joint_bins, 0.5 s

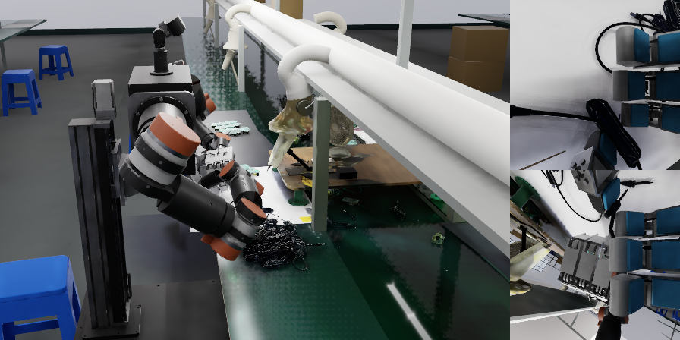R joints 143 -100 -1 80 -81 50 -150, 148 68 67, 72 69 -9, 69 -72 0, 0, tips -98 -73 130, -84 -88 118, -50 -88 91, -26 -102 86. L joints -106 -44 -24 108 -138 -39 -58, 166 196 29, 15 -4 -99, 38 -92 9, 5, tips -99 71 132, -89 99 124, -52 94 101, -26 107 90. Camera 42 -1768 838, 13 93 -34, 99 -14 0

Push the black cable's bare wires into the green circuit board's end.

128 128 128 128 128 128 128 0 128 128 128 128 128 128 128 128 128 128 128 128 131 127 128 124 127 124 133 6 128 128 128 128 128 128 128 128 128 128 128 128
